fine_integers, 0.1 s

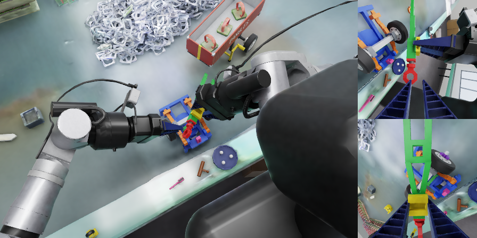R 335 -43 177, 40 30 -87, -71 -50 -49, 33. L 304 40 210, -19 -85 -49, -25 -44 86, 23. Camera 92 151 918, 31 -17 -94, -48 -88 0
33482,-4349,17708,-23597,12245,-3050,3289,30406,3978,21048,20493,-3783,-384,2252

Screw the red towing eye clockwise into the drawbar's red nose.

33481,-4348,17708,-23602,12247,-3057,0,29319,4050,21003,20290,-2915,1133,2220
